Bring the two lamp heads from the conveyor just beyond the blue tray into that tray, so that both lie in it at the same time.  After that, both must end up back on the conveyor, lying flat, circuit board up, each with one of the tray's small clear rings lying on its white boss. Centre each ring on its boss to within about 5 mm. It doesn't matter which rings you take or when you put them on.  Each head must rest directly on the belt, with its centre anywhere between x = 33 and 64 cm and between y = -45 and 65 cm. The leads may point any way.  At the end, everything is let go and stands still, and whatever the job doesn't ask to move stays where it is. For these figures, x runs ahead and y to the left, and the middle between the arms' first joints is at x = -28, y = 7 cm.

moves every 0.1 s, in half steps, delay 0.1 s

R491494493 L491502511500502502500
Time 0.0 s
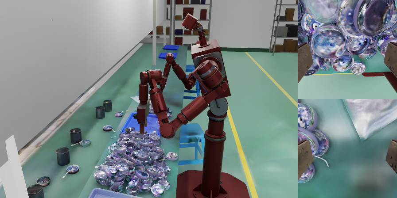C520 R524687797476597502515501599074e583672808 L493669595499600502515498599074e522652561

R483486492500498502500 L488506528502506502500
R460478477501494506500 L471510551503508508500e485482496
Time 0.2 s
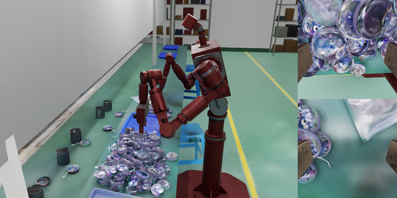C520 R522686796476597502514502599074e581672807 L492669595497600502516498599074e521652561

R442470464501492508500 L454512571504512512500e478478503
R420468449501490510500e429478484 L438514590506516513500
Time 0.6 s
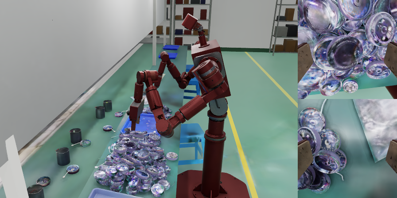C520 R508681786470596499506502600074e568668803 L479671611488599506524497597074e517648564

R393490432500486512500 L425520614508518517500
R395494432500486512500 L425518614508518517500
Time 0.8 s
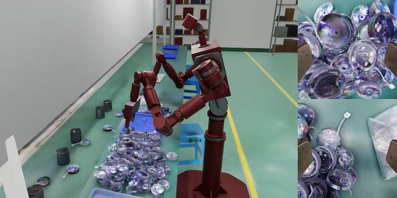C520 R497680778467594497499503600074e562666799 L470673622481598510531497595074e514647569

R395494432500484512500 L427518615507518519500
R395500432500484512500 L427522615507518519500
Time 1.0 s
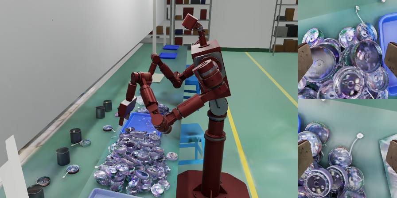C520 R485680770463593494493503600074e556664794 L461675634474596514537496593074e512646575

R393506432500486512500e463482437 L427526613506518517500
R396516434500486512500e470484432 L429534611508516515500
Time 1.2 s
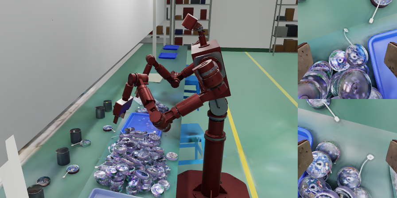C520 R473681762459591492486503599074e552662789 L452677645468593518543497590074e510645581

R399528431500486512500 L431542613508516515500
R402538437499488510500 L436550608506516515500
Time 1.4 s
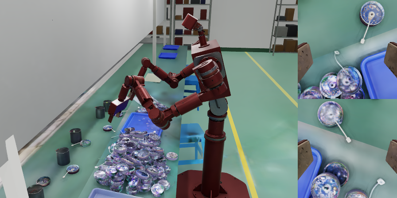C520 R462683754456589489480502598074e548660782 L443681656464590523549497587074e509644587

R407546440499488510500 L438556606506516515500
R422544450499490508500e481478450 L448554590504512512500
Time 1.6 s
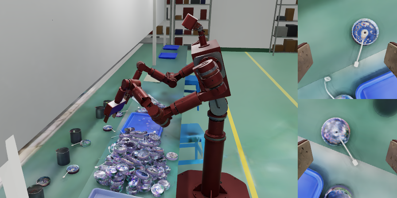C520 R451688748453587487475502597074e545658777 L435687667460587527554499584074e509643595

R438540462501494506500e483478452 L460548576503510510500
R460524473501496504500 L478532556503508506500
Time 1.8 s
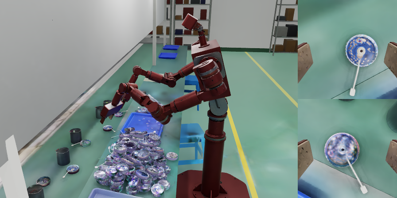C520 R444694742452586485471501596074e543655772 L429693675457585529557500582074e509641602

R474510488 L489520538502504502500
R488504498 L497510521
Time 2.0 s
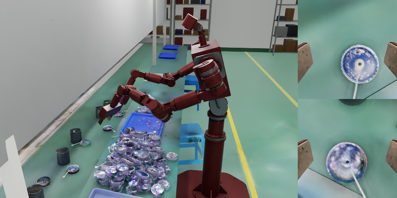C520 R440697739451586484469500595074e542654770 L426696679456584531558501581074e509640606

R496498503 L508502515
R499496506 L508502511
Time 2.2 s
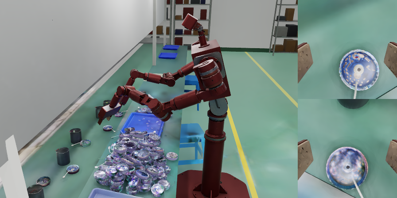C520 R439697739451586484469500595074e542653768 L425696680455584531558501581074e509640607

R499496506 L507504509
R498498502 L507504509
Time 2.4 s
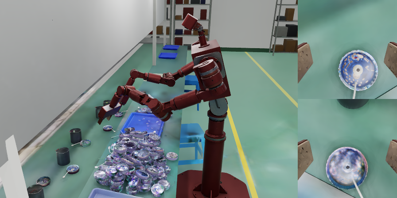C520 R439697739451586484469500595074e542653768 L425696680455584531558501581074e509640608

L509502509
L505500507
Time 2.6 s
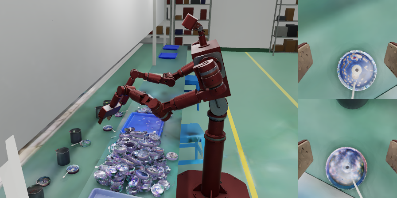C520 R439697739451586484469500595074e542653768 L426696681456584531559501581074e509640608

L503502504
hold
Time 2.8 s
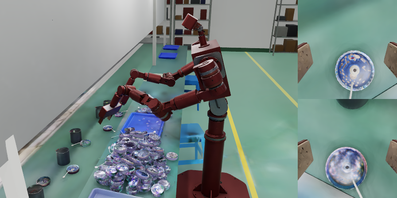C520 R439697739451586484469500595074e542653768 L426696682456584532559501581074e509640608

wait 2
R506506501 L506508499
R512512500 L512516500
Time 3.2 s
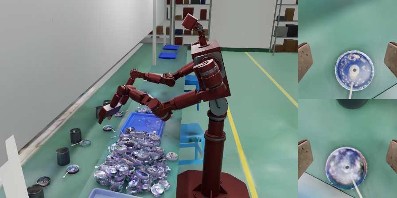C520 R439697739451586484469500595074e542653768 L426696682456584532559501581074e509640608

R518526501498498500500 L520530497
R524536501 L526540496
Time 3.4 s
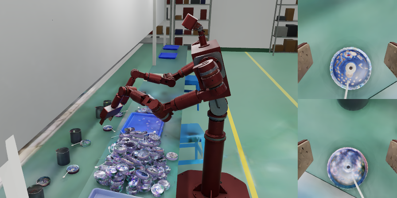C520 R440698739450585484469500595074e543655769 L428699682456584532559500580074e510642608

R516538502e524520486 L518542497
R506534501e516510484 L508536499
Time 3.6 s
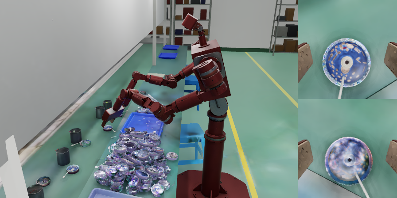C520 R443702739450585483469500595074e546657769 L431703682456584532559500580074e512644607

R502528498 L502530500e501504494
R500522498 L500524500e499500494
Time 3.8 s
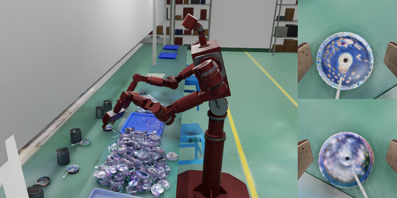C520 R443705740450585483469500595074e547658767 L432706682456584532560500580074e513645607

R500512500500500500476 L500512500500500502476
R500502500500500500476 L500502500500500502476
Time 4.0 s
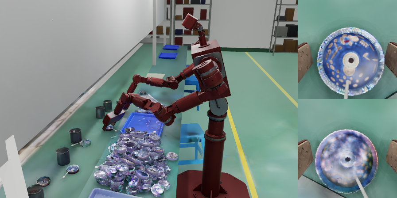C520 R443707740450585483469501595067e548658767 L431708682456584532560501580067e513645607

R500500500500500500491 L502500500500500500490
R500500500500500500490 L500500500500500500490
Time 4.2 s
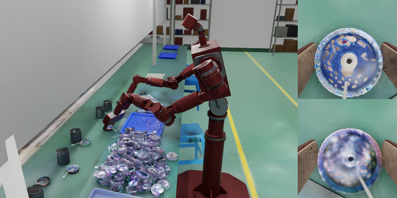C520 R443707740450585483469501595060e548659767 L431709682455583532559501580061e513645606

R500500500500500500490 L500502500500500500490
hold
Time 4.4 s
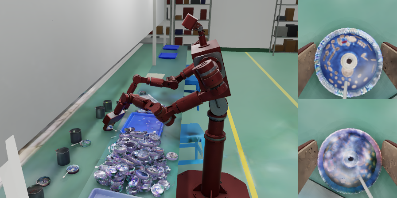C520 R443707740450585483469501595060e548659767 L431709682455583532559501580061e513645606

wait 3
R500486500 L500488500
R500472500 L500476500
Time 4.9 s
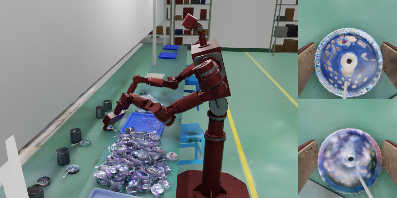C520 R443707740450585483469501595060e548659767 L431708682455584532560501580061e513645606

R509456493500496502490 L504456497
R516444486500494502490 L508438497
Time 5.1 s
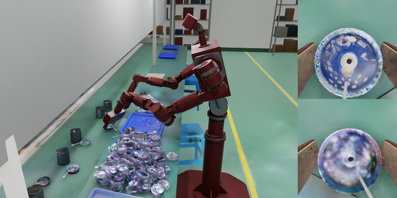C520 R444704739451585483469500595060e548658767 L432705682456584532560501580061e512645605

R541466462502484502490 L533456493500498502490
R564490440502474502490 L559478490500496502490
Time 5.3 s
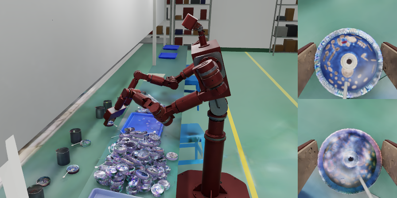C520 R446697737450585482465499594060e548659767 L434699682455583532559501581061e511645603

R582500426500468502490 L586496482500494502490
R591502416502464502490e555534474 L606500479501494504490
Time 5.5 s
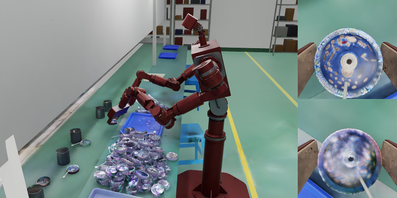C520 R454697730452584477455499589060e553662765 L441696681454583532557501582061e514649598

R597504414502464502490e553530474 L614504478501494504490
R597502414500464502490 L614504478501494504490
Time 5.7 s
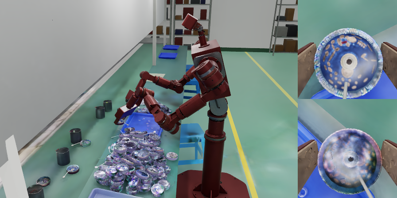C520 R464697721454584471443497582060e558666762 L453696679451582531555501583061e519655594

R586504421500466502490 L594508481500494502490e543536476
R575504431502470502490 L575512485500494502490e536528483
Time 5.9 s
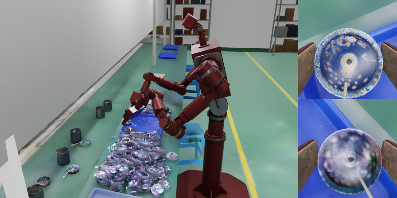C520 R474697711458584465432496573060e563668761 L465697677450581530553501585061e525660591

R552522454502480502490 L545532492
R529540476500490502490e521514517 L522552497
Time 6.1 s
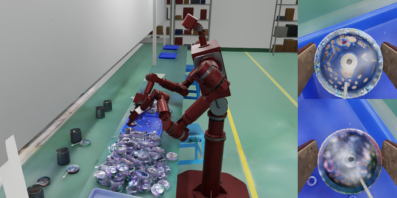C520 R481698704461584462425495566060e567670760 L472698675448580529551502586061e528663589

R512542488e511512523 L510544499
R502540500 L502532500
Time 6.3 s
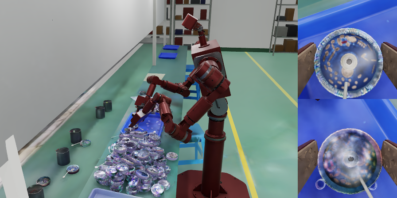C520 R483701702461583461423494564060e569671760 L474703675448580529551502586061e531664588

R500528502 L500522498
R502516500 L500514500
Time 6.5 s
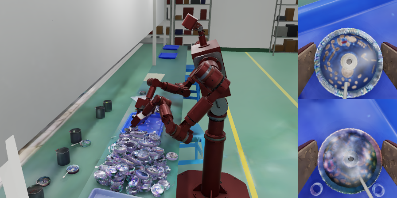C520 R484706702461583461423494564060e570672762 L474707675448580529551502586061e532665587

R500508500 L500506500
hold
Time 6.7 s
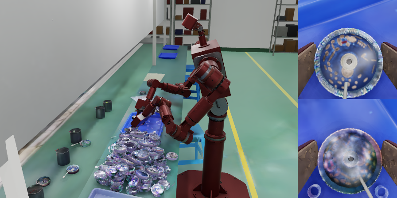C520 R484707702461583460423494564060e570672762 L474708675448581529551502586061e532665587

hold
hold
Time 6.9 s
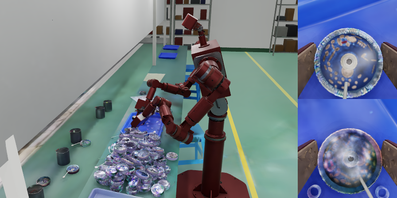C520 R484707702461583460423495564060e570673762 L474708675448581529551502586061e532666587

R500500500500500500514 L500500500500500500514
R500500500500500500514 L500500500500500500514
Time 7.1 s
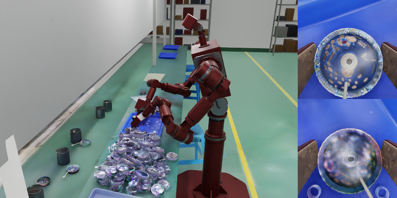C520 R484707702461583460423495564065e570673762 L474708675448581529551502586066e532666587

hold
hold
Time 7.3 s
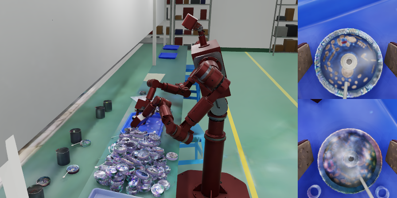C520 R484707702461583460423495564074e570673762 L474708675448581529551502586074e532666587

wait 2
R500488500 L500486500
R500478500 L500474500
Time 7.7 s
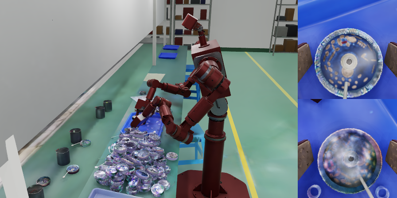C520 R484707702462583460423495563074e570672762 L474708675448581529551502586074e532665587

R505468503504500497500 L507464503497502496500
R511458509507498495500 L515456506493504493500
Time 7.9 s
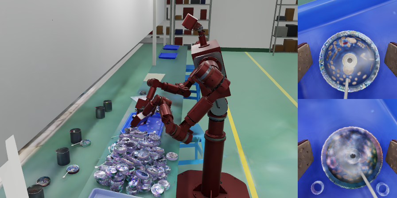C520 R485705702463584461423495563074e569672762 L474705674449581528551503586074e531665588

R529474522516496486460 L540474514485510482460
R545494534527496478460e460480504 L563494519478516471460
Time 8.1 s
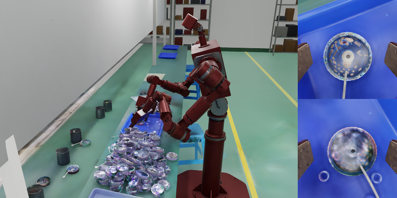C520 R487702704466587464422495562060e567671762 L477701675453585526554504584061e528663591

R554502541535494475477e458478500 L579500527473518465476
R559504546537494473487 L587504528468520462486
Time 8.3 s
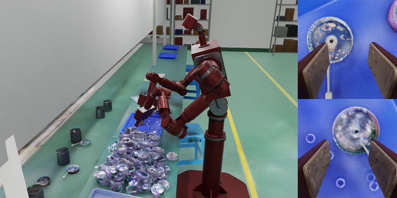C520 R492701708475593474420495560033e562668761 L485701677466592520559504580034e525660598

R543518534525496480495 L566516523478516471495
R527532520516496488500 L543528516485510482500
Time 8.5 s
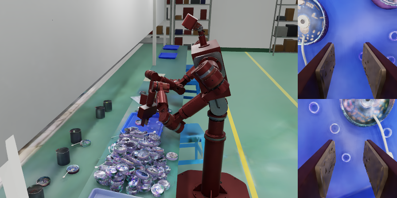C520 R498702712484598486419495558026e559666761 L494702680480597512565504575026e524657606

R514532510509498495500 L521532505493504491500
R502526502 L504530501e491494493
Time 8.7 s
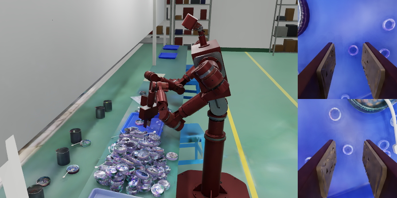C520 R500705714488599491418495557025e559666760 L497706681485599508567504574025e524656609

R500514500 L502518500e489492491
hold
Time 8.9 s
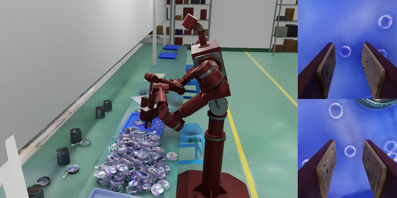C520 R501707714488599491418495557025e559667760 L498708682486599508568503573025e523655609

hold
hold
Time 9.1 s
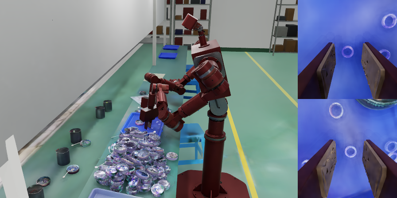C520 R501708714488599491418495557025e560667760 L498709682486599508568504573025e523655608

R500504502 L498502500
R500506502 L498504500
R500512502 L498508500
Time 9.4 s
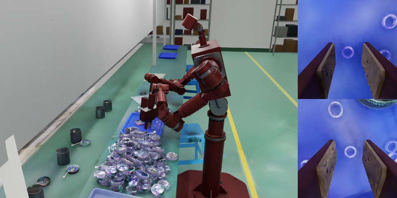C520 R501708714488599491418495557025e560667761 L498709682486599508568503573025e523655608

R501518504 L498514500498502500500
R501514504500502498500 L498512500e489490495
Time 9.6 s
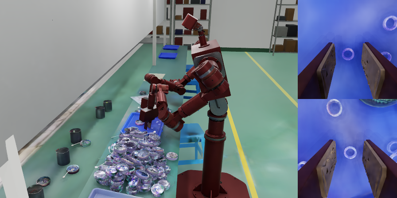C520 R501710714488599491418495557025e560667761 L497710682486599508568504573025e523655608

R500510502 L498508500e487490494
R500504500
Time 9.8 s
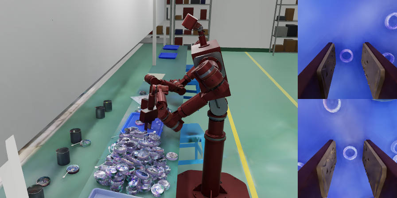C520 R501711715488599491418496557025e561668761 L498711682486599507569504573025e522654608

hold
hold
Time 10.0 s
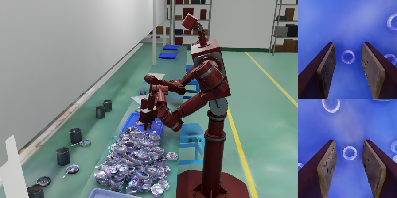C520 R501711715489599491418496557025e561668761 L497711682486599507569504573025e521654608

hold
hold
R500498500
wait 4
R500500500500500500483 L500500500500500500482
R500500500500500500483 L500500500500500500482
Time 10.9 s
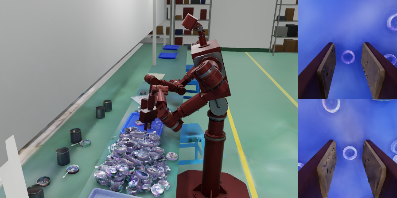C520 R500711715488599491418495557018e561668761 L497711682486599508569504573018e521654608

R500500502500500500495
R500496502500500500495
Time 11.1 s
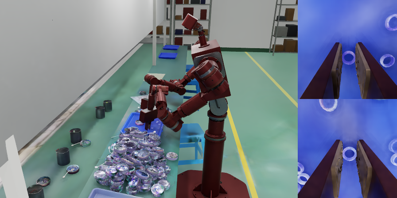C520 R500711715488599492418495557012e561668761 L498711682486599508569504573012e521654608

hold
R500488500 L500486500
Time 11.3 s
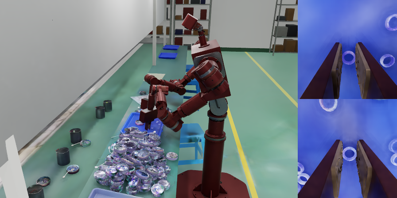C520 R500711715488599491418495557012e561668761 L497711682486599508569504573012e521654608

R500478500 L500474500
R495464497 L493460497500502500490
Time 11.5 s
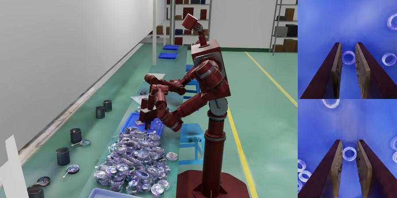C520 R501710716489599492418496557012e560667761 L497710682486599507569505573012e521653608

R491454493 L487450496500504500490
R469470478 L460470487500516500490
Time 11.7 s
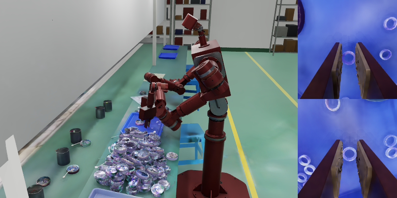C520 R501706715489599492418496557012e558666760 L496705681486599507569505572012e519652608

R451488465 L434490477500526500490e457462470
R444494459500500502490 L423498470500526500490e459460465
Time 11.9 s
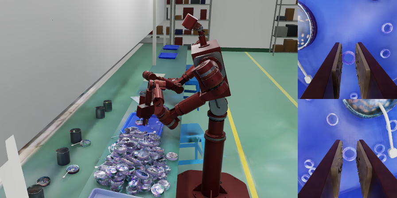C520 R497704712489599492418496557012e555663758 L492702680487599509576504565012e516649606

R442498458 L419500471498526500490
R459502469 L445504480500514500490
